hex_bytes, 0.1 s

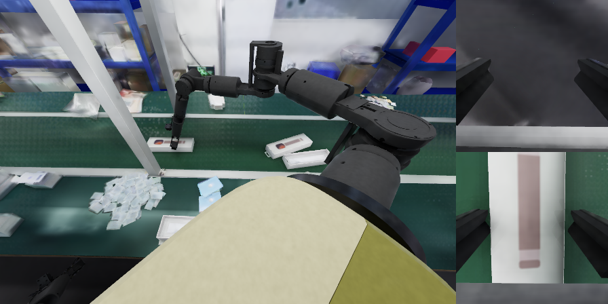R -275 572 578, -35 93 14, 2 -14 99, 75. L -655 782 62, -48 69 54, 72 -3 69, 78. Base. Head -42 49. Camera 609, 0 75 66, 100 0 0

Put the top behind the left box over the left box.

7F881180E8247EE80B000800800800800800800000800800800800800
